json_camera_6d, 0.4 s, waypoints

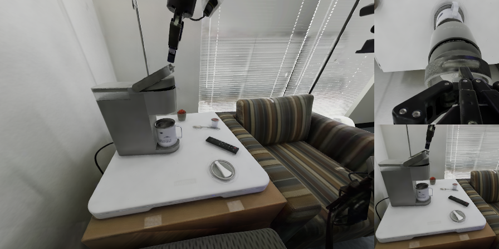R -51 -215 383, -27 83 48, 3 51 -86, 0. Camera 375, -2 -86 -50
{"arm": {"position": [-0.051, -0.215, 0.383], "rotation": [0.963, 0.215, 0.161, 0.031, 0.507, -0.862], "gripper": 0.000}}

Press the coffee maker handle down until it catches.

{"arm": {"position": [-0.037, -0.173, 0.408], "rotation": [0.962, 0.218, 0.163, 0.032, 0.504, -0.863], "gripper": 0.000}}
